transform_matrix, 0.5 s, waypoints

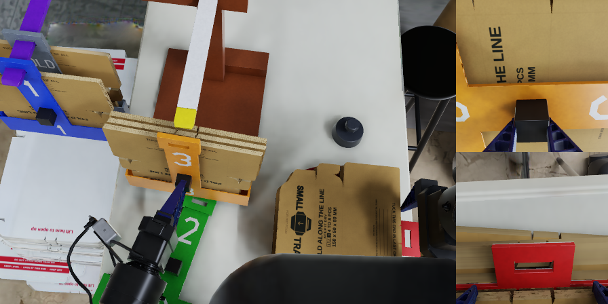R 276 -273 89, 0 10 -100, -100 7 1, 95. L 344 126 125, 96 -29 -5, 5 -2 100, 26. Camera 121 38 891, 36 1 -93, 3 -100 0
right matrix: -0.070 -0.998 0.001 0.276 -0.993 0.070 0.096 -0.273 -0.096 0.006 -0.995 0.089; gripper: 0.095
left matrix: 0.287 0.049 0.957 0.344 0.958 -0.023 -0.287 0.126 0.008 0.998 -0.054 0.125; gripper: 0.026

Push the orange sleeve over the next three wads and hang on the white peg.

right matrix: -0.071 -0.998 0.001 0.276 -0.993 0.070 0.099 -0.273 -0.098 0.006 -0.995 0.089
left matrix: 0.299 0.016 0.954 0.358 0.954 0.004 -0.299 0.119 -0.009 1.000 -0.014 0.139; gripper: 0.009
